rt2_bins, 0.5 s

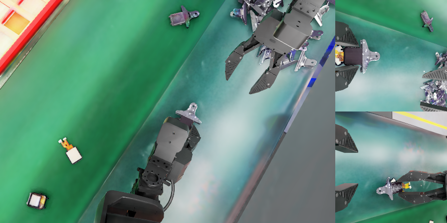R 316 -154 113, 0 57 -82, 100 0 0, 59. L 377 8 63, 9 -62 -78, -99 -12 -1, 37. Camera 366 102 707, 10 -16 -98, -84 -54 0

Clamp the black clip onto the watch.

0 128 128 128 128 128 128 114 173 144 128 117 126 153 192
